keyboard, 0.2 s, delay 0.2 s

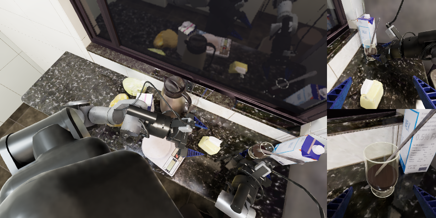R 437 761 86, 65 34 67, 72 1 -70, 103. L 156 605 136, 93 28 -24, -25 1 -97, 102. Camera 837, 0 91 41, 100 0 0

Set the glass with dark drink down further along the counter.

R> d16 f8 w18
